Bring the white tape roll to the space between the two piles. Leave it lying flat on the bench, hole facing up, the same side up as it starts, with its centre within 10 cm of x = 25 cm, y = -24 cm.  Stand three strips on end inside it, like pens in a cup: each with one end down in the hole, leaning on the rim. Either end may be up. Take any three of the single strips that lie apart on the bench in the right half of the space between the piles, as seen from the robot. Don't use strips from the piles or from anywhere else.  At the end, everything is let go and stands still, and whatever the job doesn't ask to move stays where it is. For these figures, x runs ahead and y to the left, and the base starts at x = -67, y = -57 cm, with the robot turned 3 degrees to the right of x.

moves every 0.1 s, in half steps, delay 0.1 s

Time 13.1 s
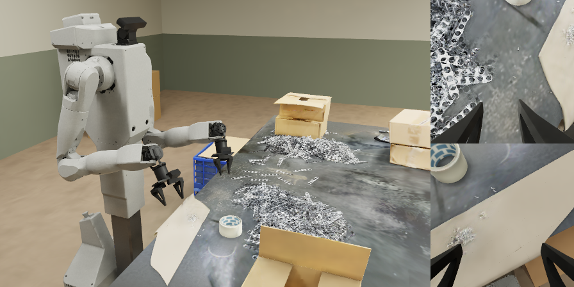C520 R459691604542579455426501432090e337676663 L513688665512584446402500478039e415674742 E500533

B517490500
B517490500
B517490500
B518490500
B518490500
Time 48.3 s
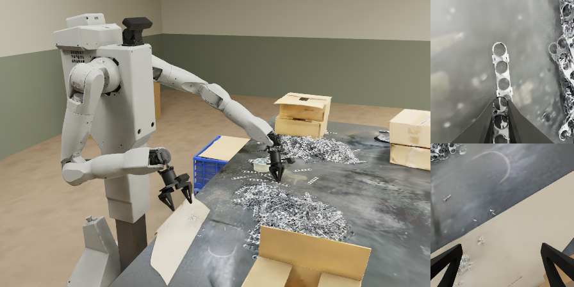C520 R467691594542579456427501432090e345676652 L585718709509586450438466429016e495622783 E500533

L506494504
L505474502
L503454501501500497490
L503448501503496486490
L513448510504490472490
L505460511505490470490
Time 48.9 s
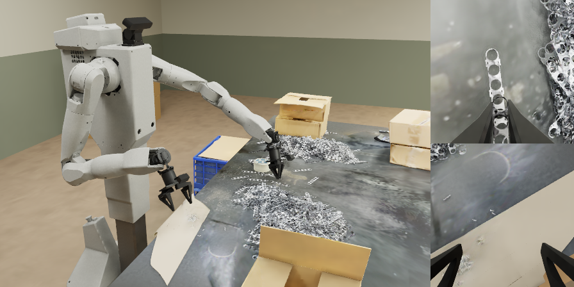C520 R467691594542579456427501432090e345676652 L586711708517586453437473427016e494620788 E500533

L493478514506490474490
L487484510507490475490
L492478506506492472490
L497470503506492472490
L499470507506490472490
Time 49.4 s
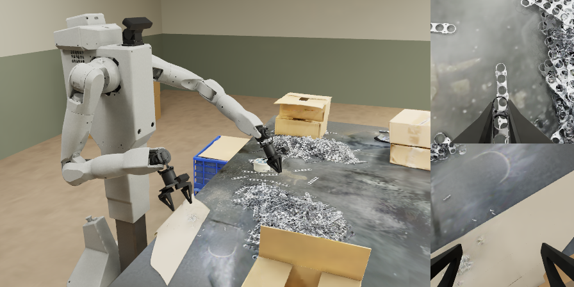C520 R467691594542579456427501432090e345676652 L587704708544581460440494421016e490619799 E500533

L498482505504494483490
L493498505e499490509
L499500507
L503496507
L510486504
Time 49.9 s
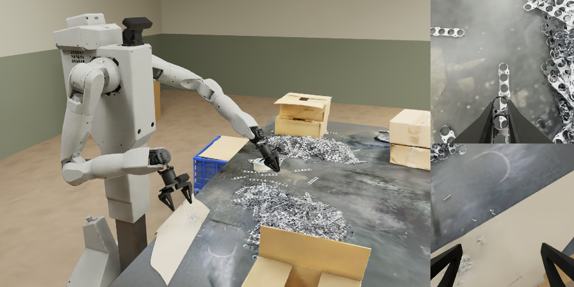C520 R467691594542579456427501432090e345676652 L585703709552578464442502419016e488618802 E500533

L508488503
L503496503
hold
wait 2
L479498513499498503490
L458500528500494504490
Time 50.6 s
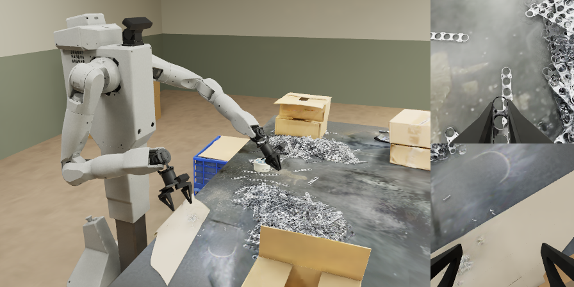C520 R467691594542579456427501432090e345676652 L585701709553577464443501418016e487617804 E500533

L441504546502490506490
L434514555506490508490
L436516548504492509490
L438510545503492507490
L436506544503490507490
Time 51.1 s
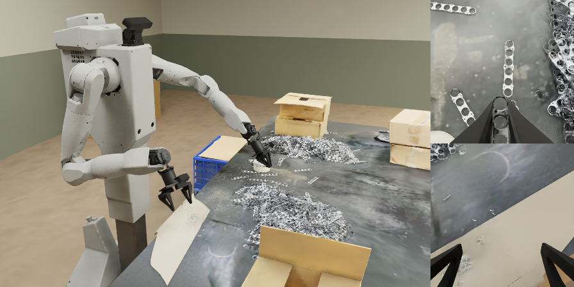C520 R467691594542579456427501432090e345676652 L573701719552580469449500414016e482615813 E500533

L438506543503490507490
L439508547503490507490
L438508549503490507490
L442506548503492507490
L446510553503490507490
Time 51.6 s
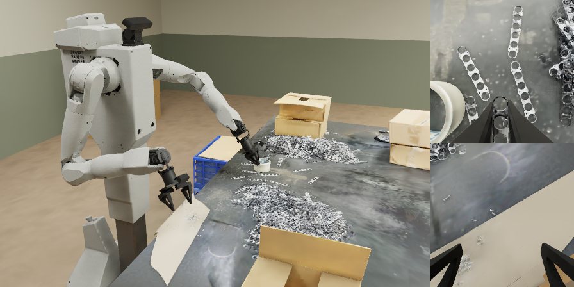C520 R467691594542579456427501432090e345676652 L559702729549583476457499410016e476611823 E500533

L448512558503488507490
L450516557503490507490
L468520565503490507490
L483524570503490507490
L491526567502490506490
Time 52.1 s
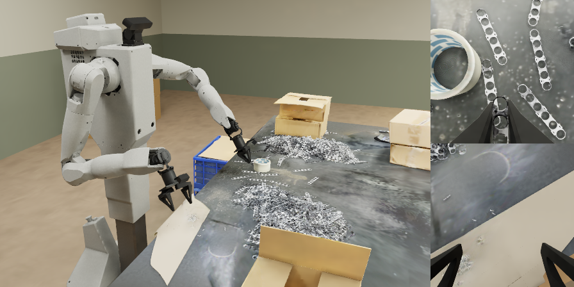C520 R467691594542579456427501432090e345676652 L549705743546587482466498406016e470606831 E500533

L492518544502494504490
L499516533502496504490
L503516529
L506516530502496504490
L503516529
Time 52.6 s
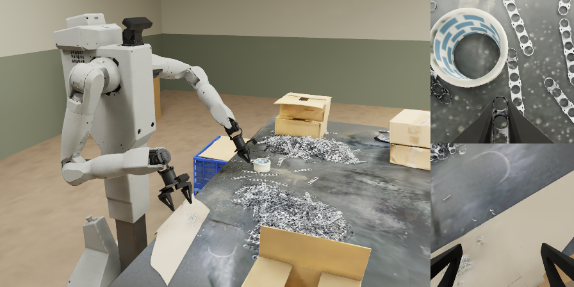C520 R467691594542579456427501432090e345676652 L550708751545588484470498405016e468604834 E500533

L501514523
L499512518
L499512518503498501490
L499510520
L499510518502498504490
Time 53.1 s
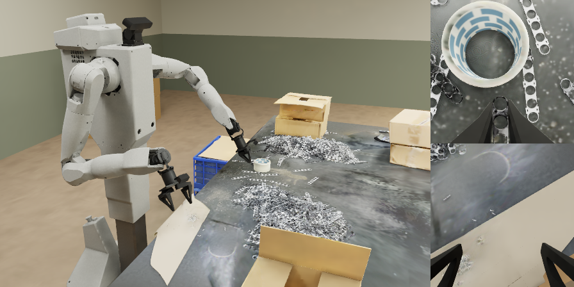C520 R467691594542579456427501432090e345676652 L551710755545588485472498404016e467604834 E500533

L498510516
L498508510
L497506503
L494506502
L494504502
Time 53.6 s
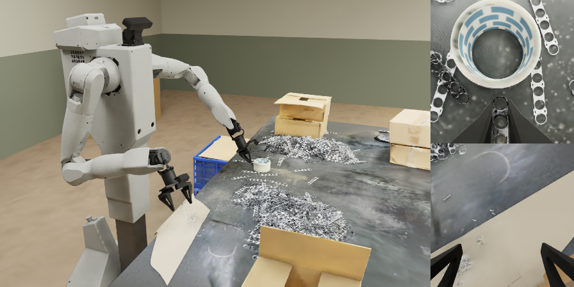C520 R467691594542579456427501432090e345676652 L552710758544589486473498404016e467604834 E500533

L494504500
L494504500
L496504502
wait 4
L508510499
L518518501
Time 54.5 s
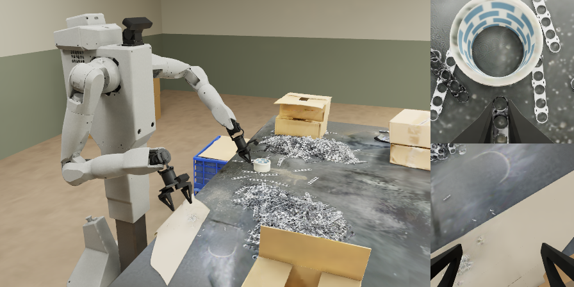C520 R467691594542579456427501432090e345676652 L552711758544589486473498404016e467605834 E500533

L525516498
L526508485
L529500481
L530496483
L533492486
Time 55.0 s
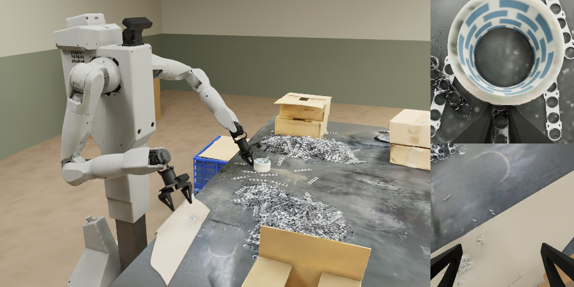C520 R467691594542579456427501432090e345676652 L556716759542590487473499404016e469607831 E500533

L535490485
L523474486498500494490
L509458490497500493490
L502432495493494479490
L509412507493488466490
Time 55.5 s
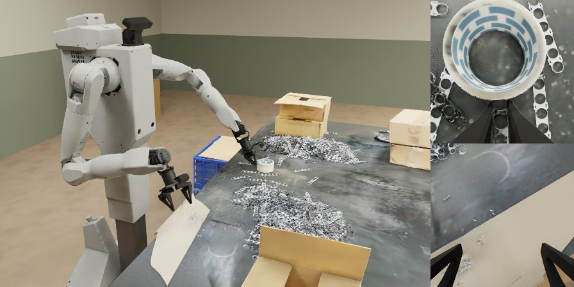C520 R467691594542579456427501432090e345676652 L560710755548586485474498403016e470607831 E500533

L506440510495492478490
L498482510500498494490
L498500505
hold
hold
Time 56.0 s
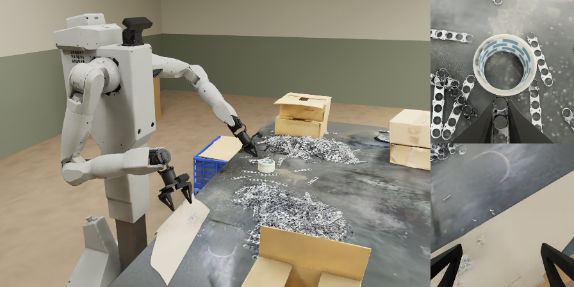C520 R467691594542579456427501432090e345676652 L561701757557581486478498403016e467603835 E500533

L501498497
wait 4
L508478499498498486490
L514456497494498470490
L512448497492498464490
L514448512494496464490
L518450512496494465490
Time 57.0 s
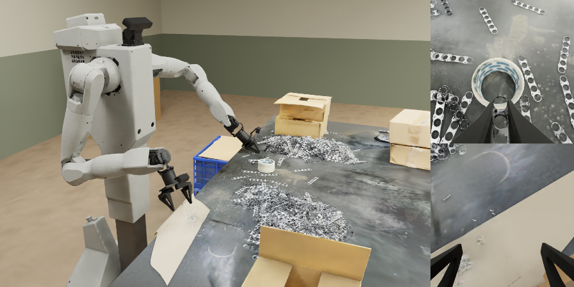C520 R467691594542579456427501432090e345676652 L565691755576563483479498402016e465602836 E500533

L518454508496494465490
L522462500496492465490
L524472501496488465490
L528482495495486467490
L528488490496484469490
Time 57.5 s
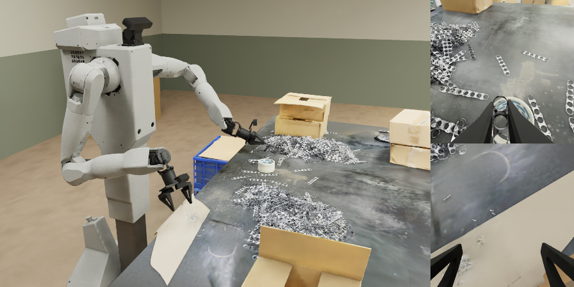C520 R467691594542579456427501432090e345676652 L572681757592537489487501401016e465603836 E500533

L533492491498482468490
L537494489500482468490
L537502489499480470490
L536506487498480468490
L531530487498484475490
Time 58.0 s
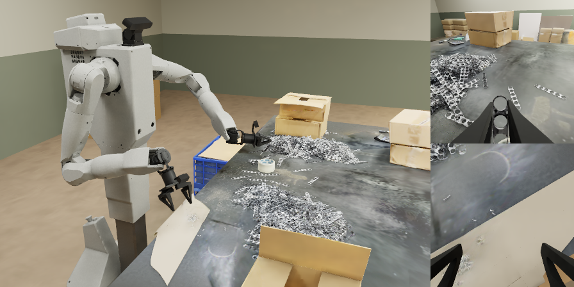C520 R467691594542579456427501432090e345676652 L582677758600504508508501400016e470616825 E500533

L525552487499488483490e501580439
L512542493499494492490e487564462
L497548499e481550475
L492556501
L496548506
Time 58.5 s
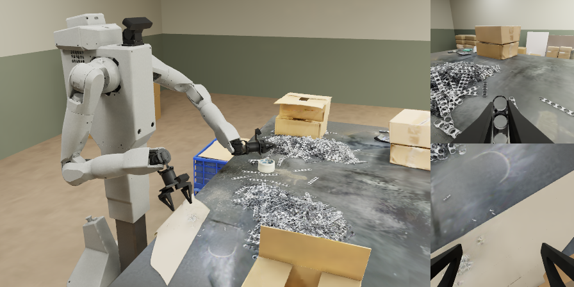C520 R467691594542579456427501432090e345676652 L586687756599496513513499401016e470629816 E500533

L501524502
L500516496e478530489
L503516497e474536489
L496530502
L484546502502500506490
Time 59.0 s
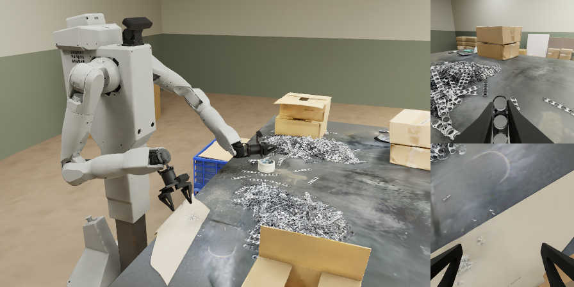C520 R467691594542579456427501432090e345676652 L588688756599494513513498401016e467634813 E500533

L490528498
L502512499e478526489
L506508500e475530487
L498518501
L484534498502500506514
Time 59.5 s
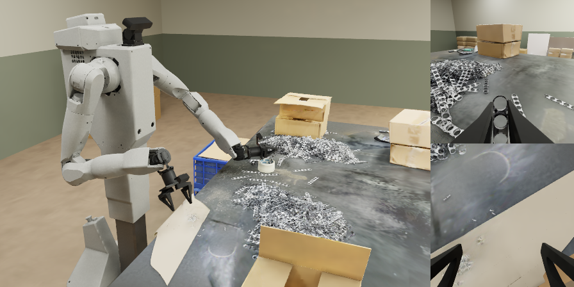C520 R467691594542579456427501432090e345676652 L588691757599494513513498401016e464639811 E500533

L490518498502500504514
L500502500499500503512
L503498501
L503498503
hold
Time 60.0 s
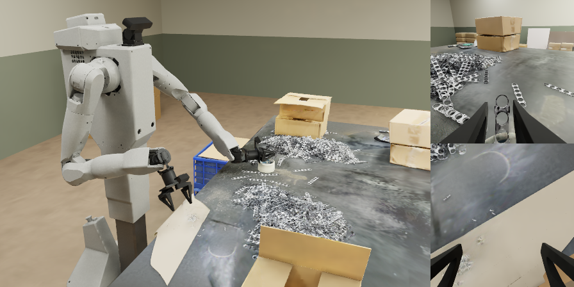C520 R467691594542579456427501432090e345676652 L586696756599497513513499401028e463641811 E500533

hold
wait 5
L481476497
L463456494
L472438484502506506500
L490434480506510515500e485470543
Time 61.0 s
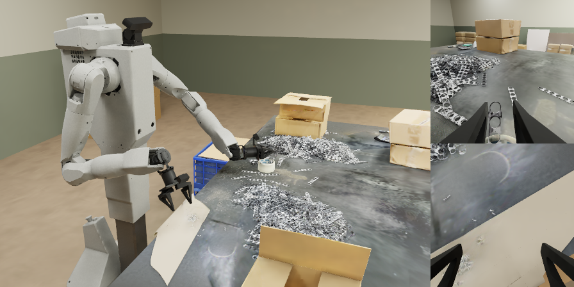C520 R467691594542579456427501432090e345676652 L583690753599498512512498401028e462638814 E500533

L507456469508514525500e492480527
L507490454509518531500
L504520446508518536506
L510504442507520532506
L519490440507520532506
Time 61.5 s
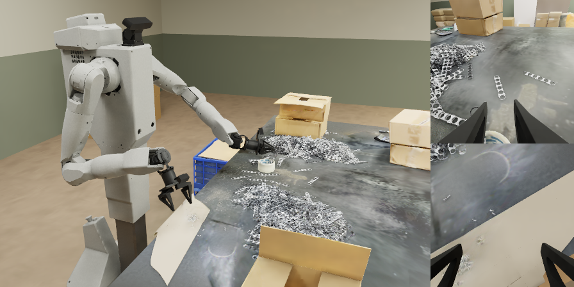C520 R467691594542579456427501432090e345676652 L583686743597523499497507400031e463633819 E500533

L524484443508518529500
L523490445508518529500
L520498444507518532500
L518512443507518532500
L517516437507520532500
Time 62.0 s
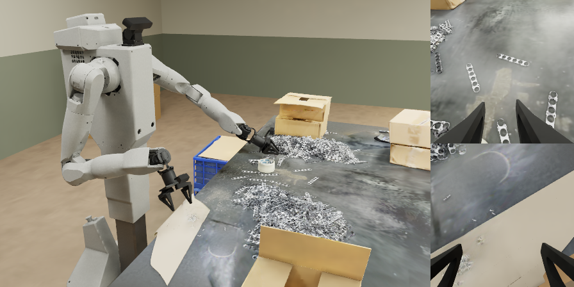C520 R467691594542579456427501432090e345676652 L588686728583553484475510404035e472630813 E500533

L516526435507520532505
L520528433507518532505e539512436
L521534435507518532500
L514544434506518530500
L512526456503512518500
